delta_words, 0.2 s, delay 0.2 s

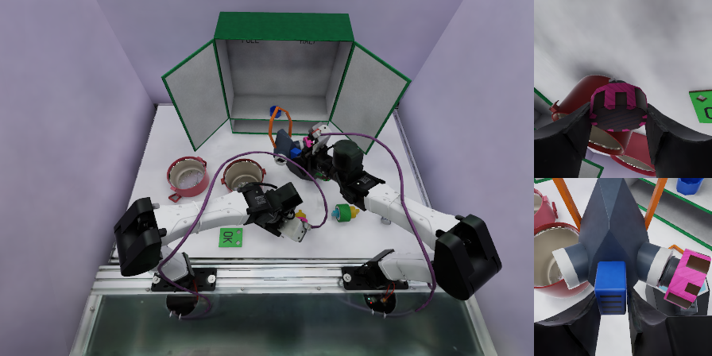R 94 658 447, -66 28 70, 74 10 66, 24. L -3 743 304, 19 93 31, -48 37 -79, 52. Camera 850, 0 87 49, 100 0 0

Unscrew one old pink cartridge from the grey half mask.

R right 0 tipaway 0 close 24 L left 7 down 21 near 22 tipnear 7 cw 31 tipleft 14 close 41
